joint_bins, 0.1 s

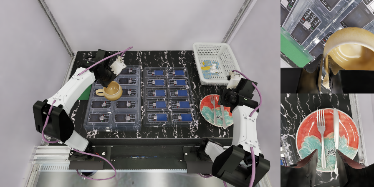R joints -27 61 47 -34 -5 -17, 252 -427 151, 64 -22 -74, -19 -97 12, 32. L joints -19 93 82 -53 -2 31, 350 208 175, 44 -12 -89, -70 -67 -26, 7. Camera -122 9 856, 51 2 -86, 1 -100 -2

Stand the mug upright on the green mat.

128 128 128 128 128 128 100 137 130 130 126 132 136 0
